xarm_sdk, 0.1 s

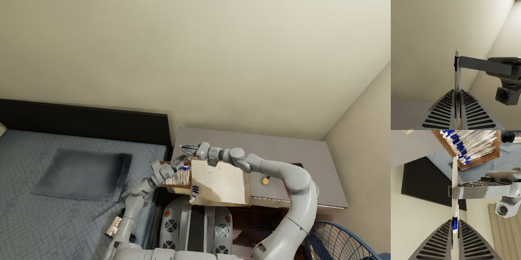R 595 113 303, 33 87 -36, -92 37 7, 11. L 580 97 241, 66 -73 20, -71 -51 49, 9. Camera -45 3 1295, 62 4 -78, 9 -100 1
right.set_servo_cartesian([594.9, 113.0, 303.4, 169.4, 68.7, -121.9])
right.set_gripper_position(75)
left.set_servo_cartesian([579.8, 97.2, 241.4, 67.3, -58.1, 61.7])
left.set_gripper_position(61)

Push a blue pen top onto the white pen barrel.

right.set_servo_cartesian([593.0, 110.3, 297.8, 169.4, 68.2, -121.9])
right.set_gripper_position(41)
left.set_servo_cartesian([579.9, 97.5, 242.1, 67.1, -58.1, 61.8])
left.set_gripper_position(22)
